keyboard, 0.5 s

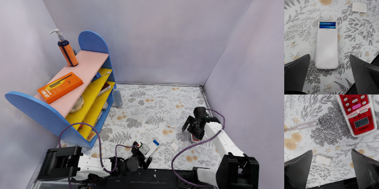R 322 782 316, 6 96 27, 81 11 -57, 74. L 38 800 203, 69 36 63, 69 -5 -73, 78. Camera 859, 1 77 64, 100 -1 0

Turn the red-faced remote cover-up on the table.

R> d61 f13 w33 k6 q14 l3 z10 L> f1 s1 x1
